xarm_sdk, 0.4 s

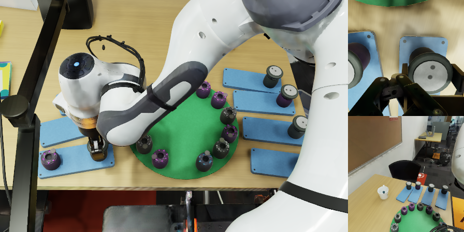R 392 333 75, 0 0 -100, -98 -19 1, 61. Camera -12 202 877, 53 -10 -84, -5 -100 9
arm.set_servo_cartesian([392.2, 332.8, 74.8, 179.7, 0.0, -78.9])
arm.set_gripper_position(592)

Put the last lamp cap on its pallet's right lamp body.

arm.set_servo_cartesian([392.3, 335.9, 75.2, 179.8, 0.1, -78.9])
arm.set_gripper_position(213)
